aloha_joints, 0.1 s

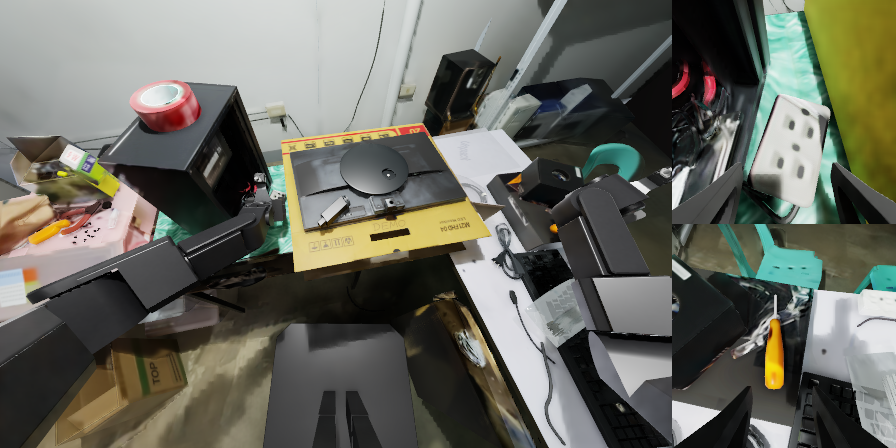R joints -14 36 2 -81 -20 -66 60, 497 -599 193, 23 -69 -69, -94 -33 1, 41. L joints 28 -32 -62 79 60 43 -17, 612 236 49, 72 5 -69, 6 -100 -2, 62. Torso joints 12. Base. Camera 218 27 626, 49 0 -87, 1 -100 1
[0.492, -0.551, -1.091, 1.376, 1.048, 0.753, -0.303, 0.62, -0.244, 0.632, 0.032, -1.421, -0.347, -1.157, 1.054, 0.41, 0.012, 0.000, 0.000, 0.000]

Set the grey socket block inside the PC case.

[0.493, -0.551, -1.093, 1.369, 1.051, 0.746, -0.303, 0.62, -0.244, 0.632, 0.032, -1.421, -0.347, -1.157, 1.054, 0.42, 0.012, 0.000, 0.000, 0.000]
